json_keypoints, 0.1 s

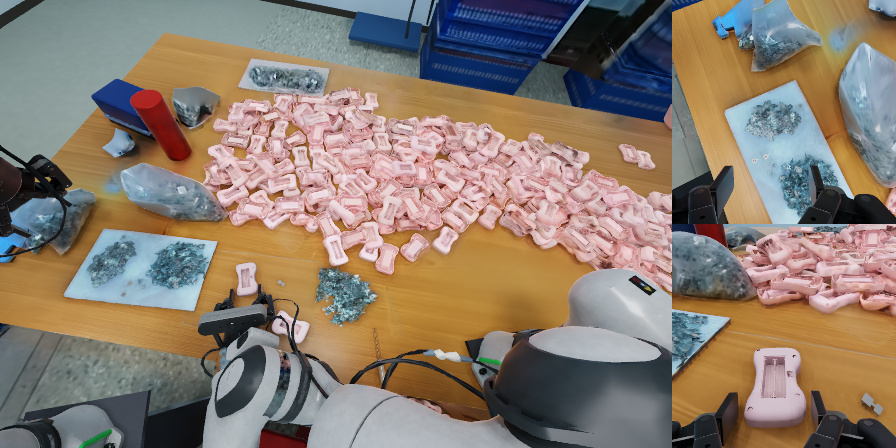R 260 142 19, 87 3 -50, 3 -100 0, 64. L 358 418 279, 17 20 -97, 77 -64 0, 67. Camera 64 4 710, 46 -15 -88, -16 -98 9
{"right": {"points": [156.2, 138.8, 78.7, 258.8, 184.2, 18.9, 261.4, 100.2, 18.7]}, "left": {"points": [338.2, 395.0, 395.3, 391.4, 390.5, 279.3, 325.0, 446.4, 279.2]}}

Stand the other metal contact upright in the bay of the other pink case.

{"right": {"points": [155.8, 135.8, 78.5, 258.4, 181.5, 18.6, 261.1, 96.8, 18.6]}, "left": {"points": [338.2, 394.8, 395.3, 391.3, 390.5, 279.4, 325.2, 446.2, 279.2]}}
